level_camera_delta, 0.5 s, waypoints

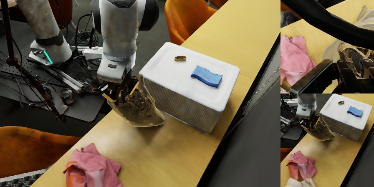R -73 502 358, -9 99 -8, 85 12 52, 21. Camera 683, 0 79 62, 100 0 0

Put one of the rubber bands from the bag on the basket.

R517381521500500499479
